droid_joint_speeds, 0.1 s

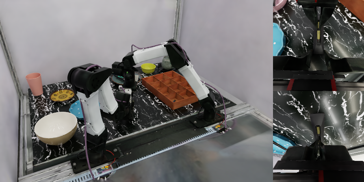R joints 46 129 107 -67 6 82, 291 23 48, 10 -5 -99, -58 -81 -2, 3. L joints -56 86 12 44 -19 -12, 217 73 19, 73 -50 -47, -56 -83 1, 44. Camera -633 421 705, 78 -37 -51, -44 -90 0

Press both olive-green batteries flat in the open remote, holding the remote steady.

[-0.01, 0.05, 0.02, -0.02, -0.01, 0.01, 0.97, 0.00, 0.00, 0.00, 0.00, 0.00, 0.00, 0.64]
